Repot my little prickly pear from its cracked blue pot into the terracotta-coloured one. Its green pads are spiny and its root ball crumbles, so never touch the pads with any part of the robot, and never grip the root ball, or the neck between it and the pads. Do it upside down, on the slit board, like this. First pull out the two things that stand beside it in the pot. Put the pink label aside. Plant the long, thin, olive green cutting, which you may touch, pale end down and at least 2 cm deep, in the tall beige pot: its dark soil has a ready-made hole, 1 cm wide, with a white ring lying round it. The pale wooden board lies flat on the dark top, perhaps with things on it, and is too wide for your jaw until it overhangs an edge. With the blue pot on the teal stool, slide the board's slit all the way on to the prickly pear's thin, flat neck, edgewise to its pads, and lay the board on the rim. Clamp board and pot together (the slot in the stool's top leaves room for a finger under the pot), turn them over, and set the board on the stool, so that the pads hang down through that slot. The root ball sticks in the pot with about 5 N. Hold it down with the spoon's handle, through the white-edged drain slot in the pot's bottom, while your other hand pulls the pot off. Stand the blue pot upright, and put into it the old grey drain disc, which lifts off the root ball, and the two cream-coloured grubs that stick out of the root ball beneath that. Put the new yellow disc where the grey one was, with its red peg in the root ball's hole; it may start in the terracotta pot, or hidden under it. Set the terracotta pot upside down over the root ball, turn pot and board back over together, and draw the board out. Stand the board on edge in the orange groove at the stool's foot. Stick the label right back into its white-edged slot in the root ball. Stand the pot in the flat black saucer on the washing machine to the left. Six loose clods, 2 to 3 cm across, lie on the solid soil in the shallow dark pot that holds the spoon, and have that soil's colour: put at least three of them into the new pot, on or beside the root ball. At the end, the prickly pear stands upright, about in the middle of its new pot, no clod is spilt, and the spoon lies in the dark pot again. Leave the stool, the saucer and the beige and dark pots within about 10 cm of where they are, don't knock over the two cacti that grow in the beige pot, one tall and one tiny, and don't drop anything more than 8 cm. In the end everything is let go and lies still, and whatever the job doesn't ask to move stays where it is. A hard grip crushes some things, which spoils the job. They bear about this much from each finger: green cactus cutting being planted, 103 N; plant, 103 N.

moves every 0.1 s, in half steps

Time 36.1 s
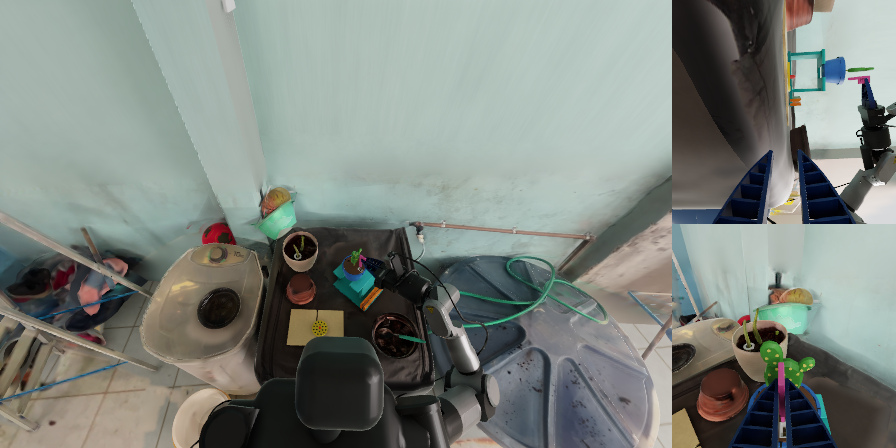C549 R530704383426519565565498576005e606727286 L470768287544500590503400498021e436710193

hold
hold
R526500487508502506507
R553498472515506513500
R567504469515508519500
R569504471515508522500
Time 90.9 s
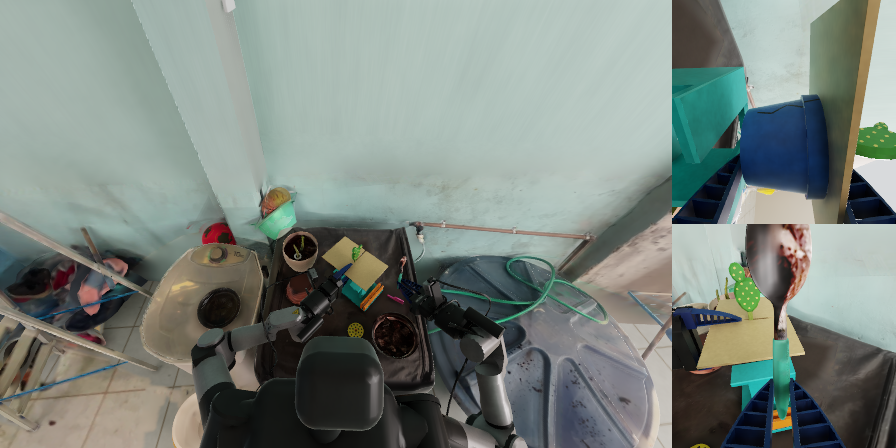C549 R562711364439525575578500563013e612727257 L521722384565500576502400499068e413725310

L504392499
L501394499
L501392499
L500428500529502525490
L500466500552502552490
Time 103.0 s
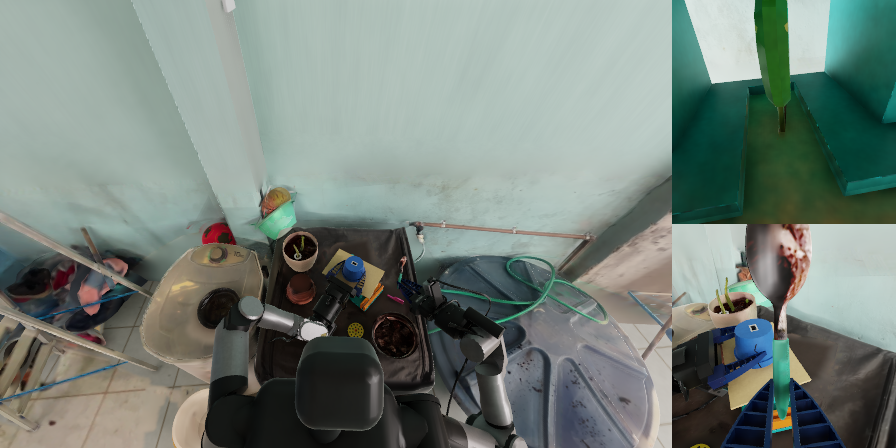C549 R562711364439525575578500563013e612727257 L524727391551481584415497552084e435703327

L500500500499500499460
L500500500499500499460
L500500500500500500460
L500502500500500500460
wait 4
R494502503e500502506
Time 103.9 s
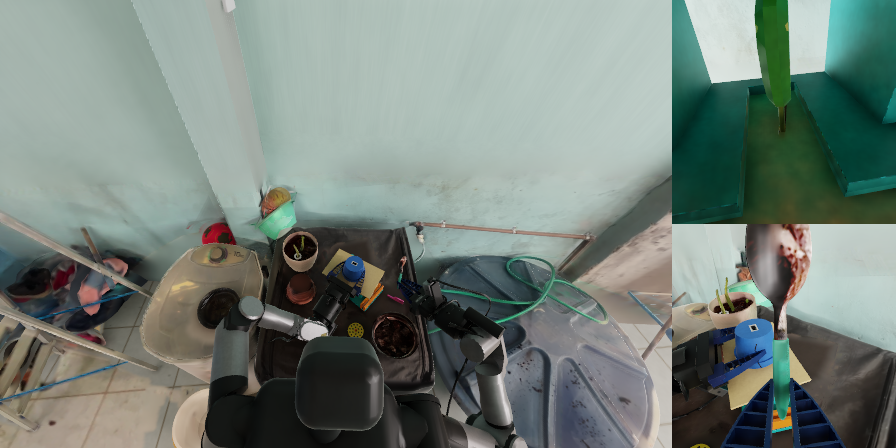C549 R562711365439525575578500563013e612727258 L524727391551481584415497552080e435703327

R480510508496498498490e499502523
R459518514489494494490e499500548
R441522522485492490490e498496571
R433520531485496487490e495490588
R430518536483500483490e490484597
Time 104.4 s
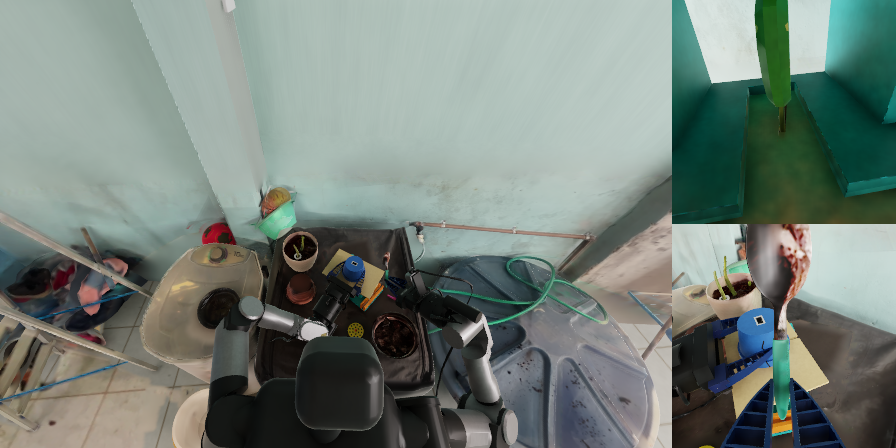C549 R550717370441539571577502564013e611726272 L524727391551481584415497552080e435703327

R432510539488504478490e487472606
R442496544494510476490e482460606
R456480547498516474490e477450604
R469462549505522476490e476440597
R482444548510528479490e475434584
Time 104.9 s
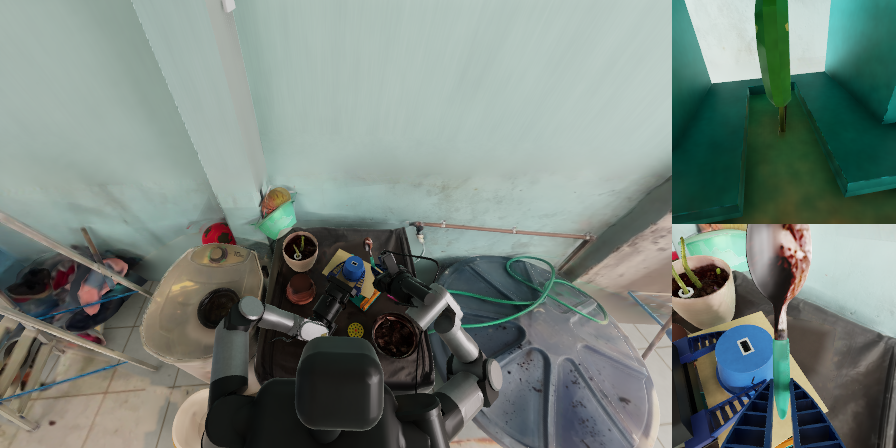C549 R541713383463552577587489549013e606715297 L524727391551481584415497552080e435703327

R493432542516530482490e474432571
R498424535520528486490e477438557
R501428527520524492490e479446542
R501442518517518495490e485458528
R501464510511510497490e493474515
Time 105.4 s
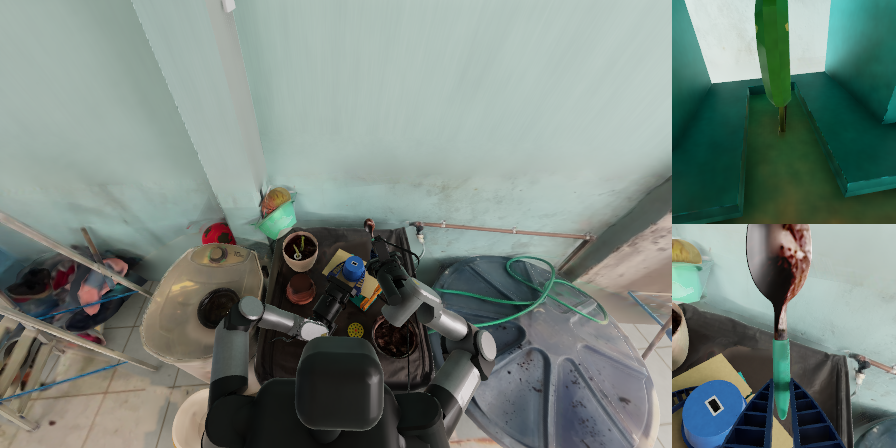C549 R542697391486541590594476525013e601702309 L524727391551481584415497552080e435703327

R500484503e498490504
R501496499
hold
hold
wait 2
R499502501e499498501
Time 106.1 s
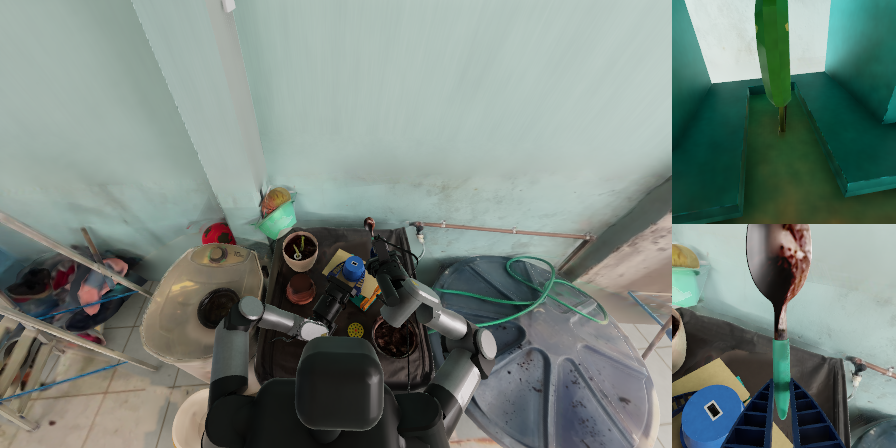C549 R542696391487540591594476524013e601701310 L524727391551481584415497552080e435703327

R490506501499502501490e494494506
R479512501498504504490e488488514
R469518499500508506490e484484518
R460524499500510506490e477478522
R453526497501508504490e472474526
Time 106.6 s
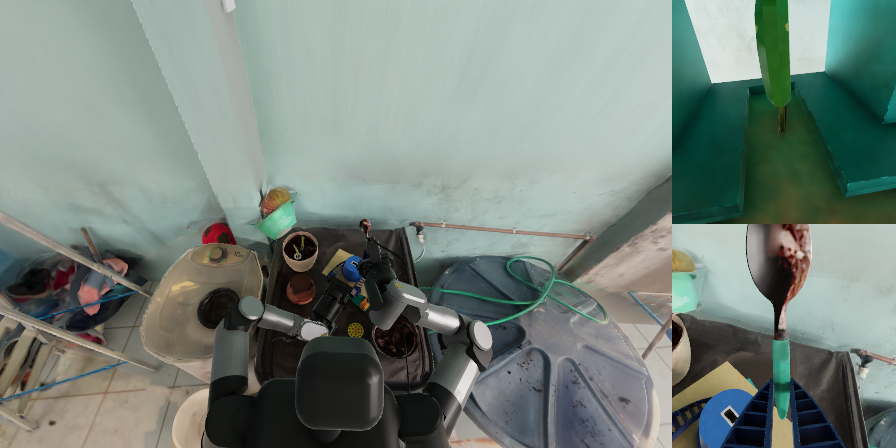C549 R535700391491540591597481517013e597697314 L524727391551481584415497552080e435703327

R455524496503510506490e471472525
R458526496505512509490e468468525
R460522496510512507490e468464525
R468522495511512506490e468462522
R473516495514510506490e468462519
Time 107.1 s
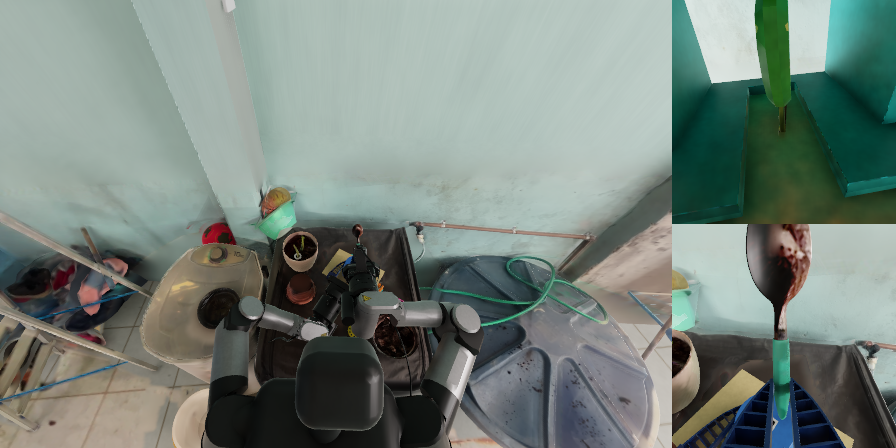C549 R527706390500532595599490503013e590689320 L524727391551481584415497552080e435703327

R480510497515510505490e471462516
R486506497517508506490e471464513
R490502498517506506490e476466509
R497502497515506505490e479470507
R499498499513504505490e483474505
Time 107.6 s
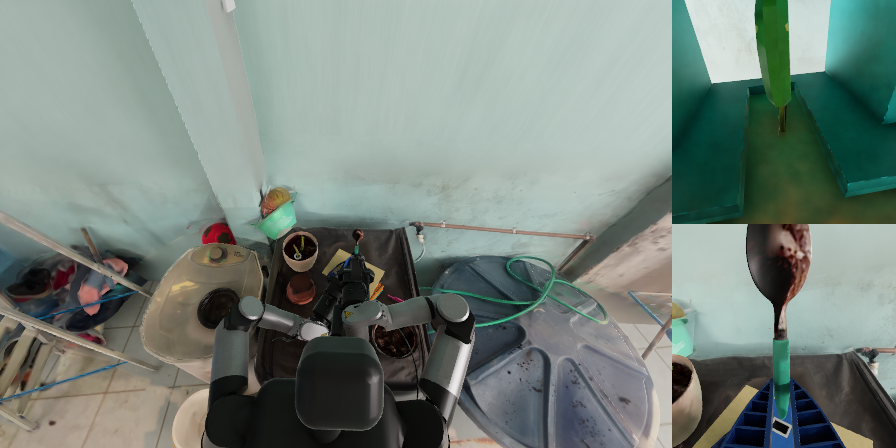C549 R525707390505518598600498495013e584681322 L524727391551481584415497552080e435703327

R499498501510502502490e489482503
R499498501507500502490e493488501
Re497496500
hold
hold
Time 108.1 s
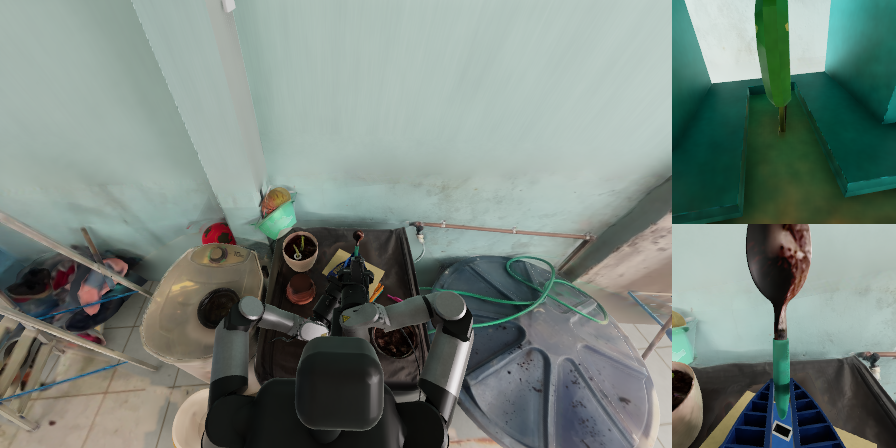C549 R525706390506514599600500494013e582679323 L524727391551481584415497552080e435703327

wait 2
R499510499
R499520496
R499520496
R500518497
R500516500e491494503
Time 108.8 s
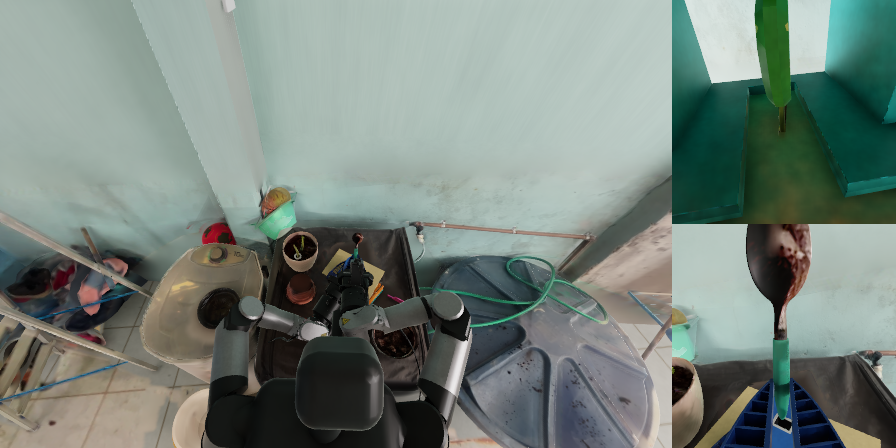C549 R524710389505514599600500495013e582680323 L524727391551481584415497552080e435703327

R501518501e491492503
R500514500
R500516500
R500516500
R500512500
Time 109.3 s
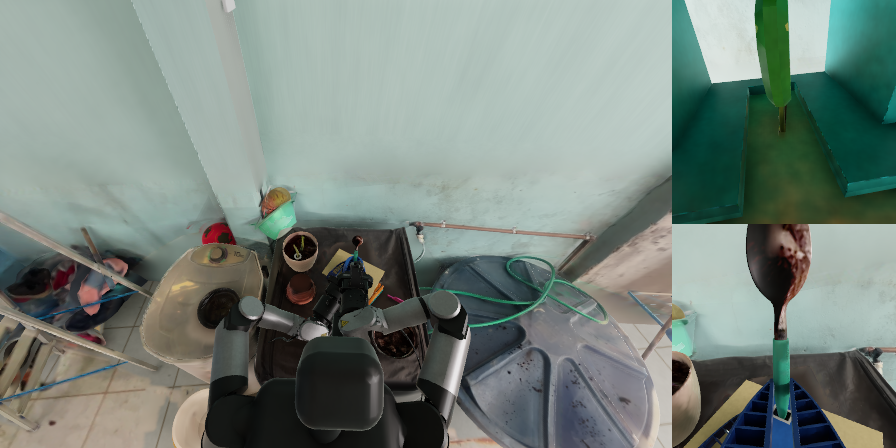C549 R524713390505514599600499495013e581680323 L524727391551481584415497552080e435703327

R500506500
Re493490501
Re493490501
hold
hold
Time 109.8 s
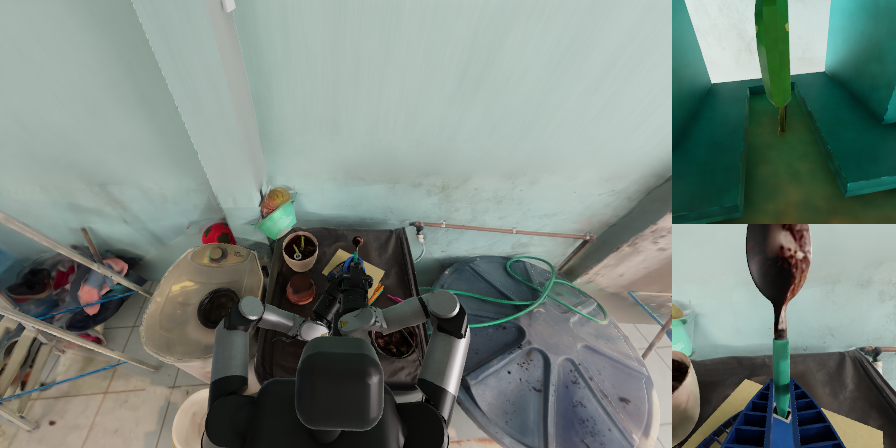C549 R525713389506514599600500494013e580679324 L524727391551481584415497552080e435703327

hold
L500496500
L500492500
L500490500
L500488500
L501484501
L501480501
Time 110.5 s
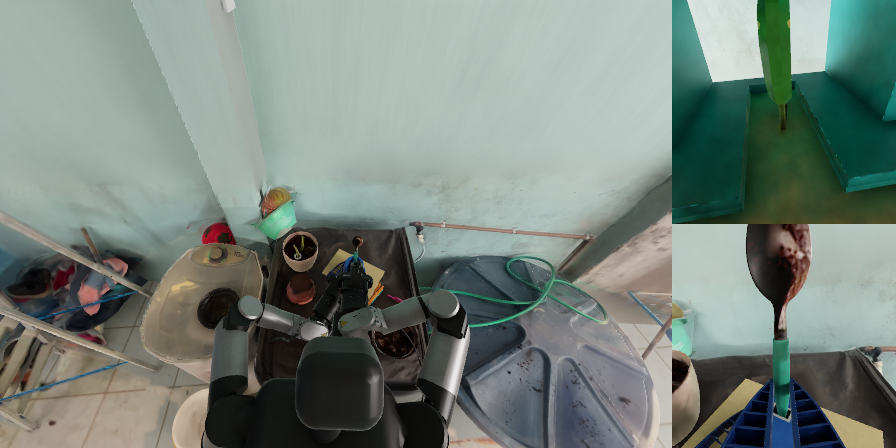C549 R525714389506514599600499494013e580679324 L524726391551482584415498552080e435703327

L501478501
L501478501
L500482500
L499486501
L500490503
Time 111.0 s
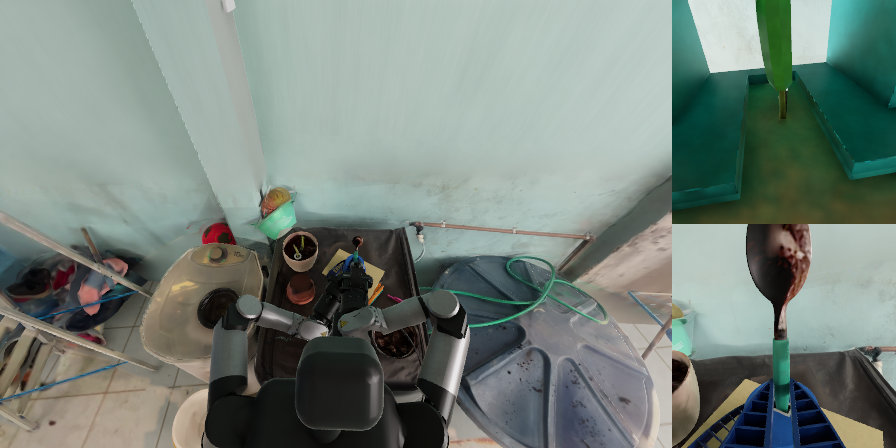C549 R525714390506514599600499494013e580679324 L524724391551482584415498552080e435701327

L500490503
L501490501
L501490501
L499492501
L499494501
L499496501
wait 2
R500474500
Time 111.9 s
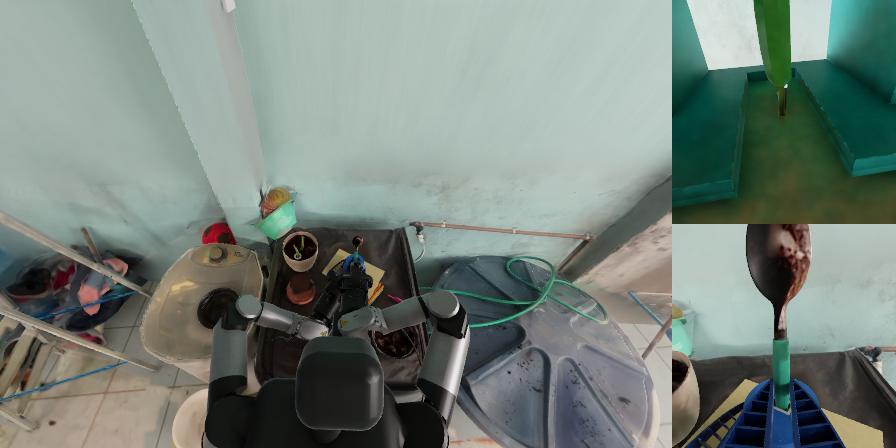C549 R525713390506515599600499494013e581678323 L524723391552481584415498552080e434701327

R499448499
R499434501500498497490
R501436507499496496490
R514456515493488487490e542444466
R525476520488480478490e559446452
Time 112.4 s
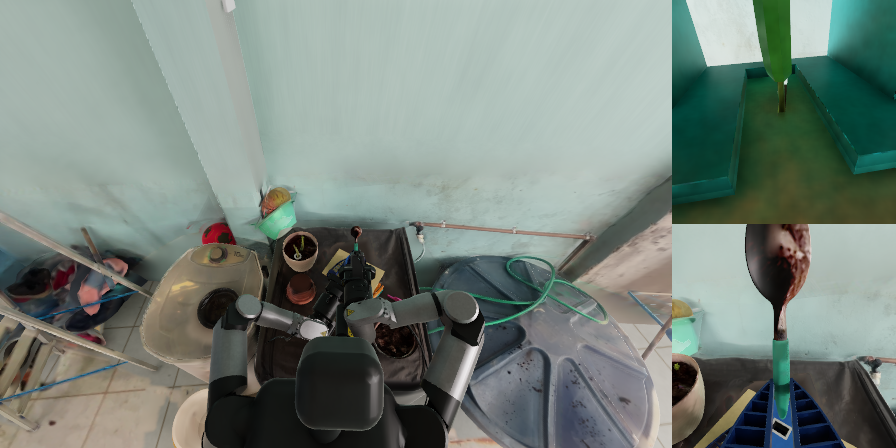C549 R525703391499520598600491503013e586668318 L524723391551481584415498552080e434701327

R536486521485482473490
R539488518485484473490
R539488515485484476490
R542492512482486475490
R542494507481488474490
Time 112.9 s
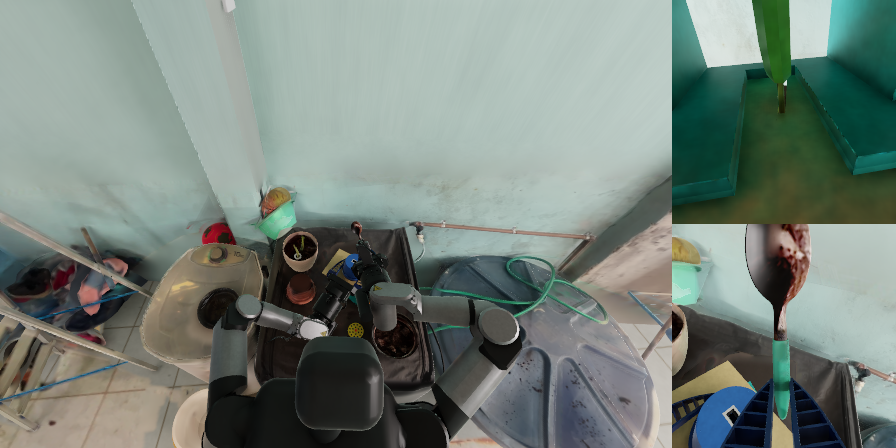C549 R533703393490539591592468524013e599660306 L524723391551481584415498552080e434701327

R542494504482488475490
R544496500481488477490
R547500497479490475490
R547502491478492474490
R544506486477492475490e509502492
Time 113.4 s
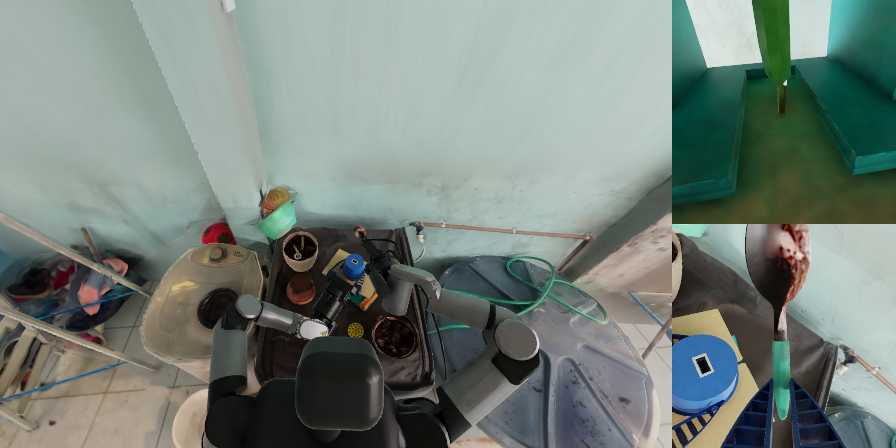C549 R544706390492560579578454543013e603656299 L524723391551481584415498552080e434701327

R547508480475494477490e509508495
R549514476474494478490
R549516470474494478490
R549518465472496479490
R549522459472496479490
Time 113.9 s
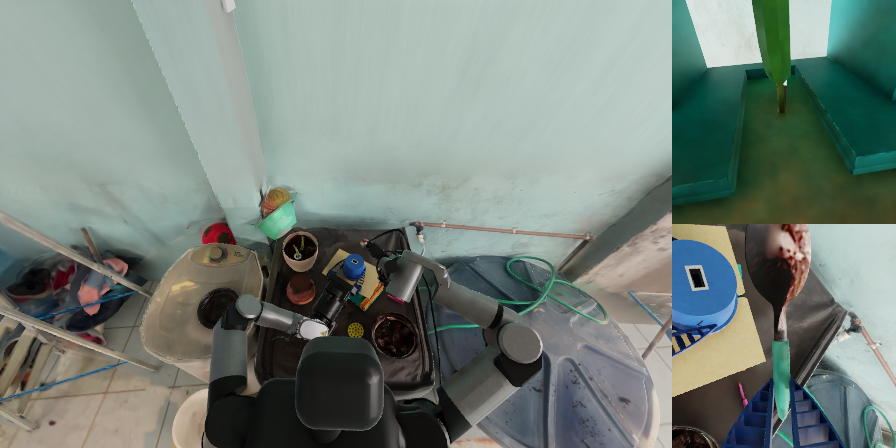C549 R555711381502579561564452561013e603656299 L524723391551481584415498552080e434701327

R549524456471496481490
R530514474483498488490e500512508
R528514474485500490490e501514510
R532528456475496485490
R526522467479498490490
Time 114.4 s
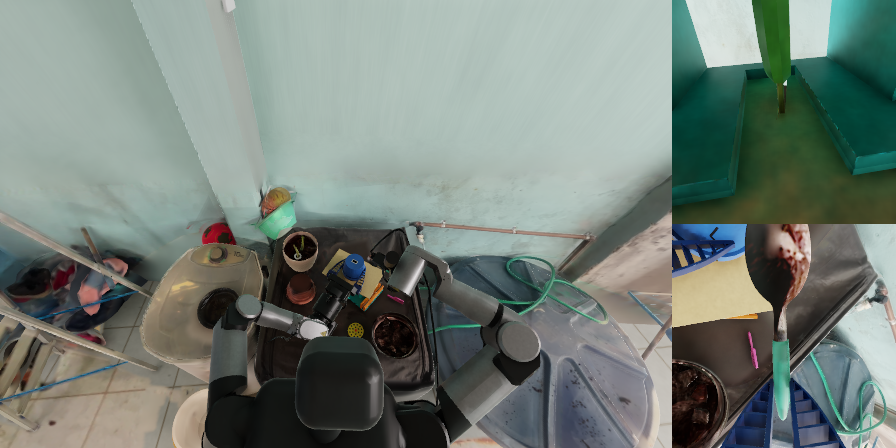C549 R564717371511589544556458572013e604657300 L524723391551481584415498552080e434701327

R525520465480498491490
R532528453475496488490
R529526461479498490490
R527526458479498490490
R528532448475494488490
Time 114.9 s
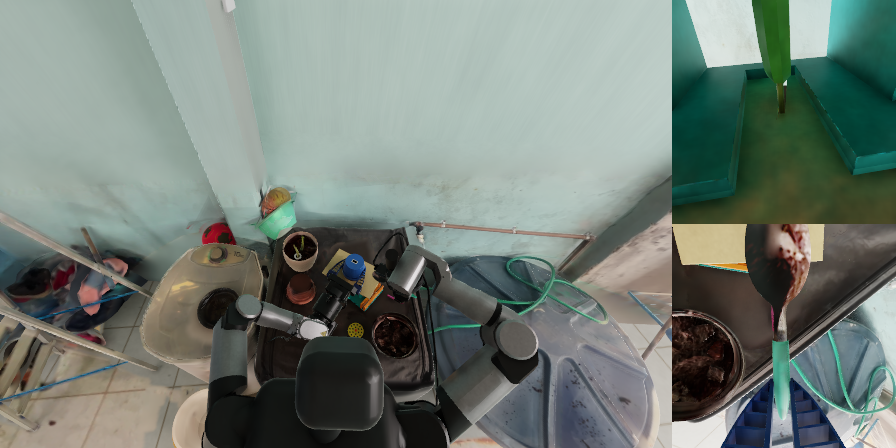C549 R570723360518595526549469581013e603658300 L524723391551481584415497552080e434701327

R525530454478496488490
R521530452479496490490
R521534444475492491490
R521534450478494491490
R518534450478494491490
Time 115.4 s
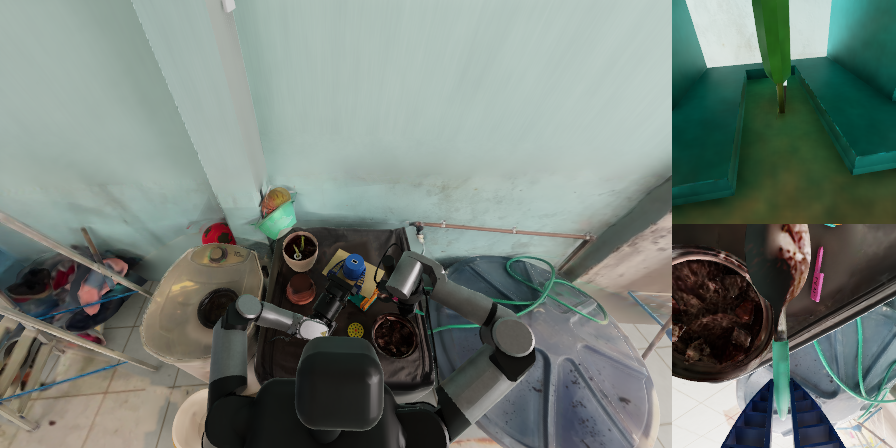C549 R575732347526596507542482589013e603660301 L524723391551481584415497552080e434701327

R517538442475490491490e494496503
R516536447478490491490e494494503
R511534448479490490490
R507536446479488490490
R507536449480488491490
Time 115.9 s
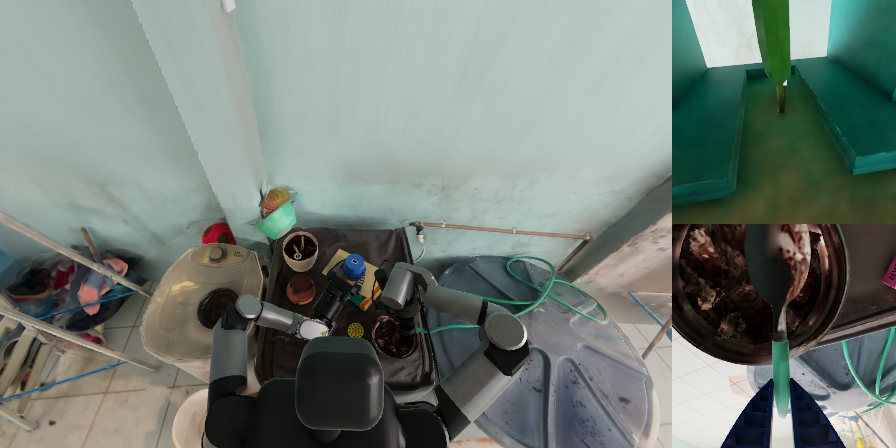C549 R578741333534594492533497594013e602660303 L524723391551481584415498552080e434701327

R505522468487494495490
R503524486494498497490e491494505
R503528494e490496507
R504528496497498497490
R503516500
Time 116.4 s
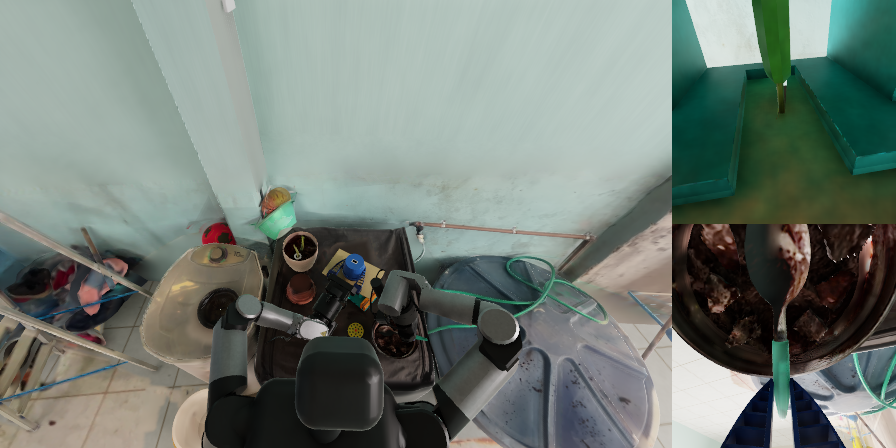C549 R578748329536592488530501595013e601661305 L524723391551481584415497552080e434701327

R501514501
R500516503
R501516501
R503516500
R501516501
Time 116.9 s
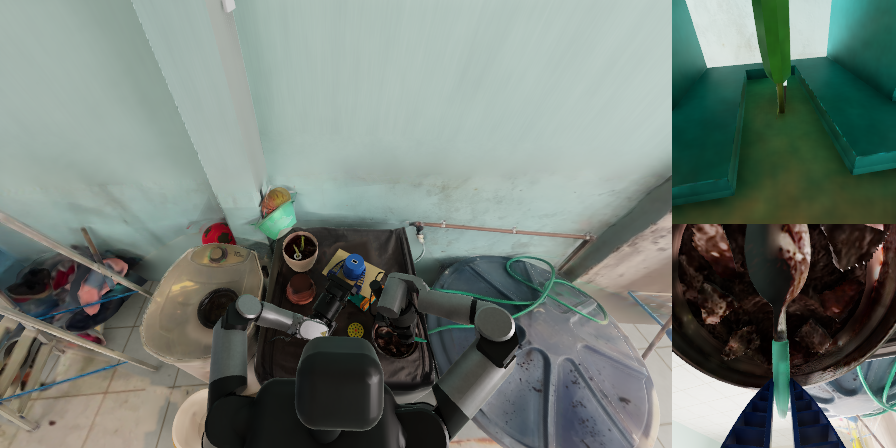C549 R578751329536592488530501595013e600663306 L524723391551481584415497552080e434701327

R501514501
R501510501
R501504501
hold
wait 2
L501486501496500504490
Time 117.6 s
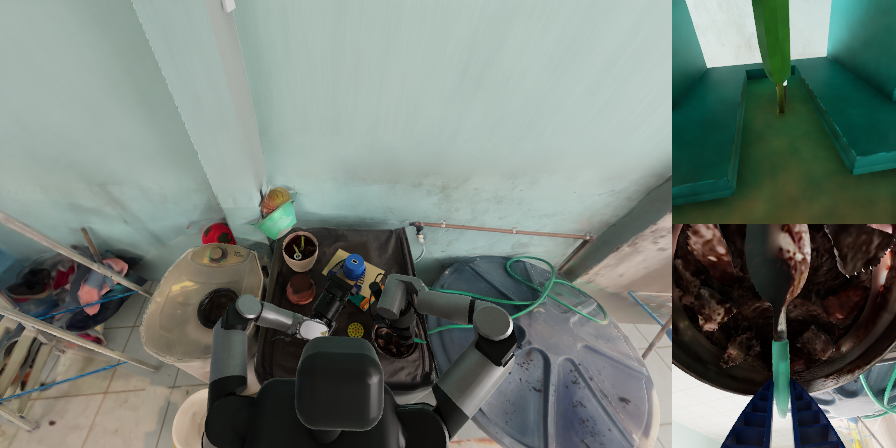C549 R578753329536592487530501595013e600663307 L524723391551482584414497552080e434699327

L503472503490500507490
L506450503490502507490
L508446503488502508490
L507446502488500508490e506408497
L508444500490502507490e513400493
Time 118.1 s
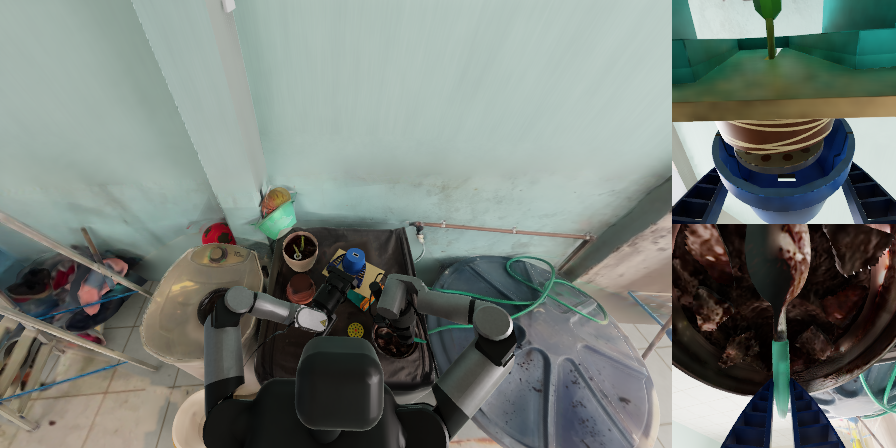C549 R578753329536592488530501595013e600663307 L525714393552497586414497552080e432685327

L482458481494502506490
L454474463
L458492468497500503490
L458494468e468474484
L449494460e459476481
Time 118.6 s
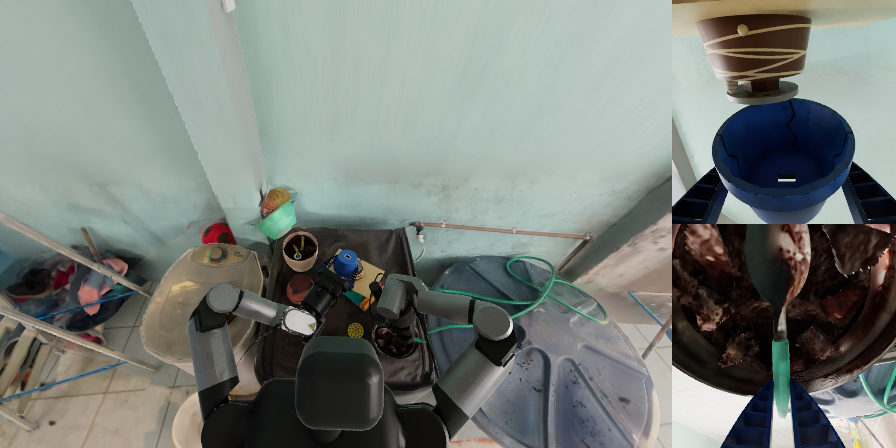C549 R578753330536592488530501595013e600663307 L515710385552500585415497552080e424675323

L442498456
L467496474478500463490
L492498491455500427490
L501498499448502417490
L501498499447502415490e469562494
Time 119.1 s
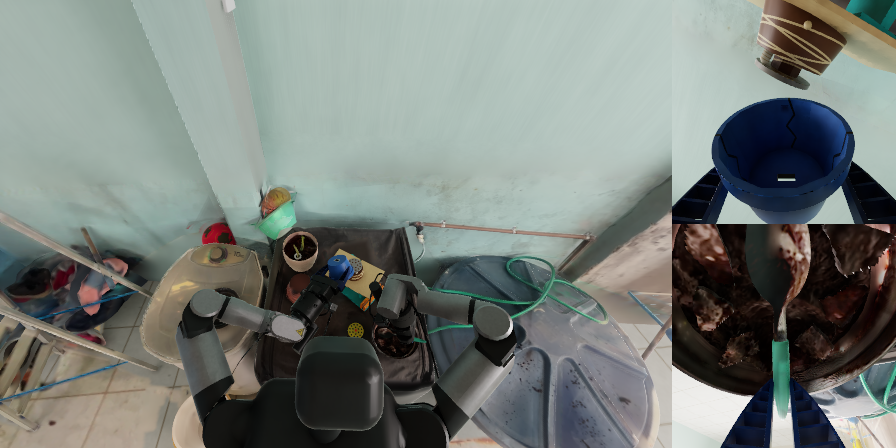C549 R578753330536592488530501595013e600663307 L509710381552501585428554544080e415681320

L499498499449500414490e472562494
L499500499447500415490
L501500499448500417490
L501498499447500415490
L503500497447502415490
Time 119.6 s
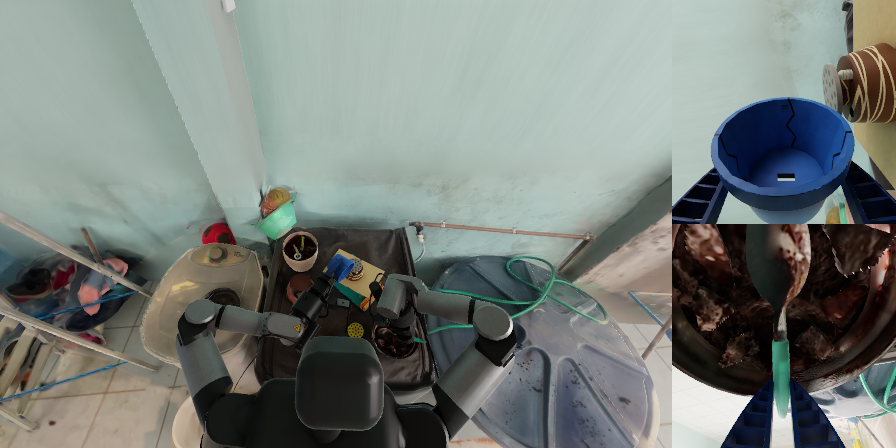C549 R578753330536592488530501595013e600663307 L508710382552501585495600502080e410694318

L502498496449502414490
L502498496449500414490
L503500497447500415490
L492524486459510442490
L480546473474518467490
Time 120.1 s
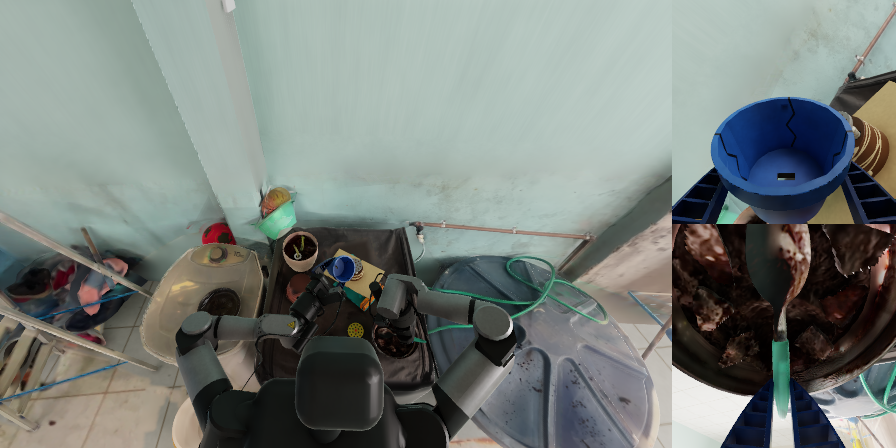C549 R578753330536592488530501595013e600663307 L508714379557501582555574461080e405707313

L478536482488508487490
L482536478486508488490
L482544467481514480490
L482540478485510487490
L484540477486508488490
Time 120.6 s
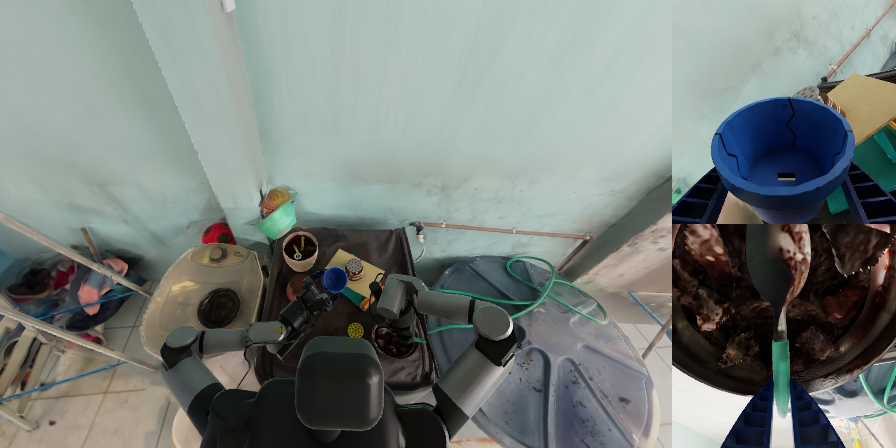C549 R578753330536592488530501595013e600663307 L503724374564504576560559446080e396711303

L482544467481510483490
L481546474482506487490e478506468
L485542473483506488490e482506473
L490550463479508487490
L487548469479504490490
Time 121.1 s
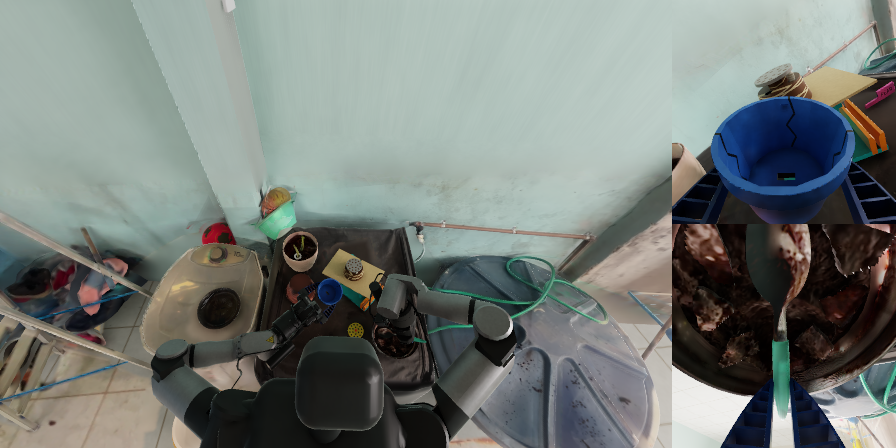C549 R578753330536592488530501595013e600663307 L500736366570509571563540433080e391714294

L490544469481504488490
L491548462478504485490
L490548466479504490490
L491548467478504488490
L492548466476504487490
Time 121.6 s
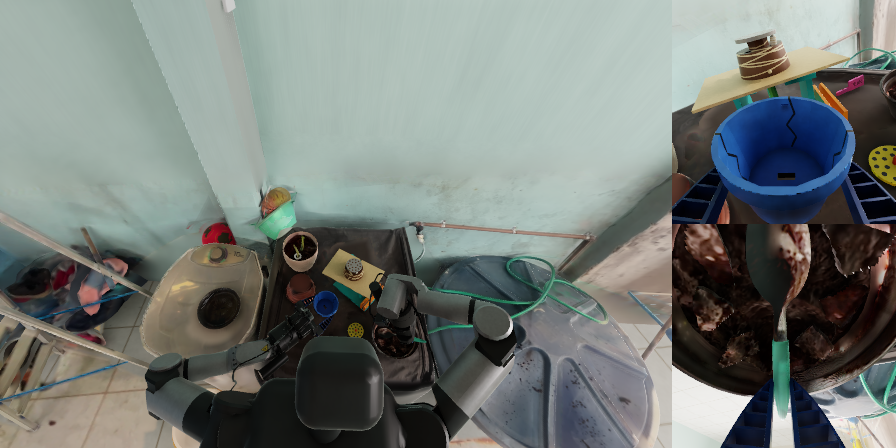C549 R578753330536592488530501595013e600663307 L497748357574514566564518425080e388718286

L495548469479502490490
L498538477485502493490
L499532482487502493490
L499528484492502494490
L499522487493502496490
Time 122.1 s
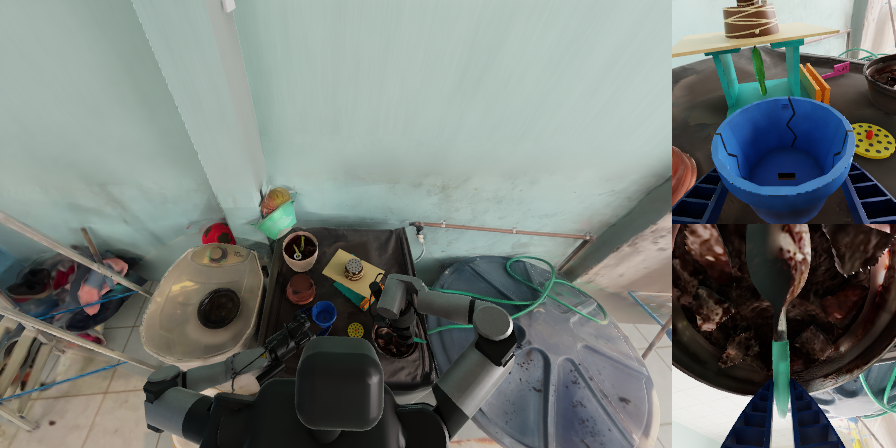C549 R578753330536592488530501595013e600663307 L496758352576518563563504423080e388723279

L500514492494502497490
L502510496
L503510497
L501510499
L501508499
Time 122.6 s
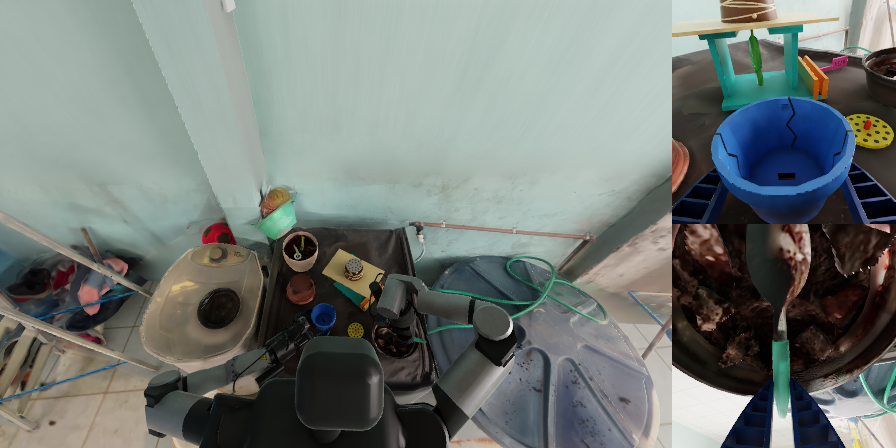C549 R578753330536592488530501595013e600663307 L496761351576518562563503422080e389726277

L503508500
L501510499
L500516497
L499516499
L497516497
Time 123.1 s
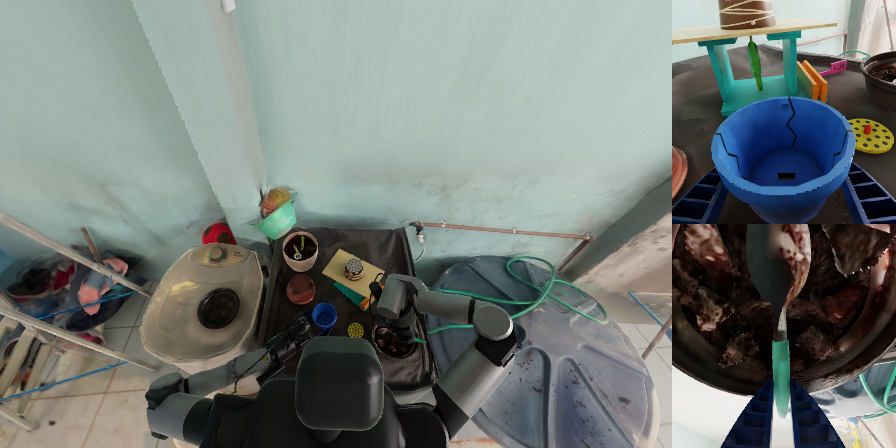C549 R578753330536592488530501595013e600663307 L497760351577516562563503422080e390728276

L496518496
L496518496
L496518496
L496518496
L496518496
L496518496
L496518496
L496518496
L496518496
L496518496
L496518496
L496518496
L496522496494498503490
L494526494493498504490
L497526491493500504490
L496528490494502506490
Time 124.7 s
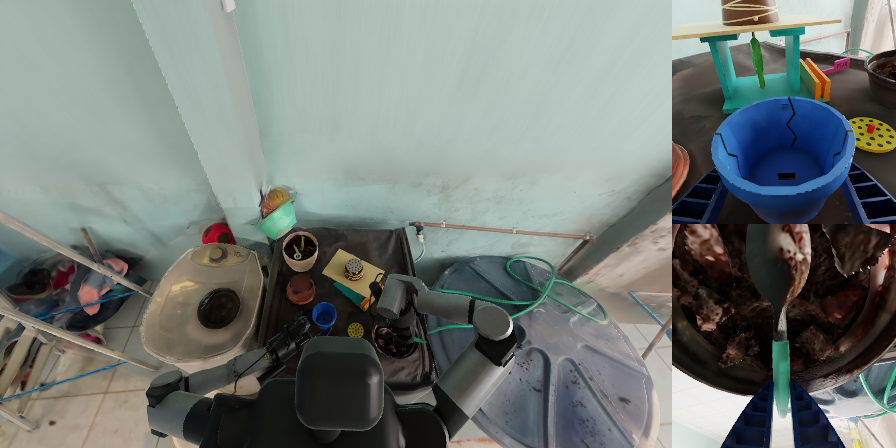C549 R578753330536592488530501595013e600663307 L497761352576517563563503423080e390727277

L496530490493502507490
L493530490491500505490
L493526490493500504490
L493526490494500503490
L495524491496500504490
